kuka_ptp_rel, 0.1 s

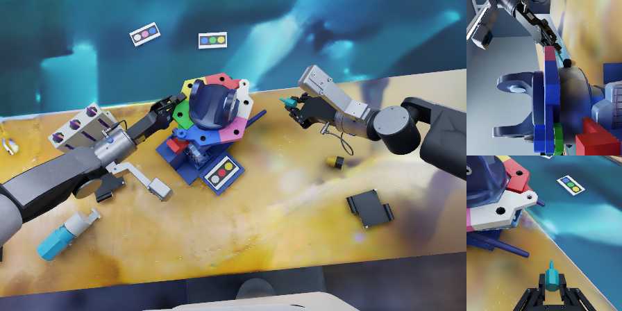R joints 62 63 -100 -99 63 7 3, 461 -135 67, 51 57 -64, 77 -64 4, 17. L joints -65 51 119 -80 26 -10 44, 477 112 120, 58 -81 -11, -5 10 -99, 14. Camera 151 -13 854, 25 3 -97, -9 -99 -6

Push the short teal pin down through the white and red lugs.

R: PTP_REL {A1 3.14, A2 -0.86, A3 0.10, A4 0.09, A5 -1.76, A6 3.96, A7 3.84}
R: GRIP(0.0)
L: GRIP(0.0)
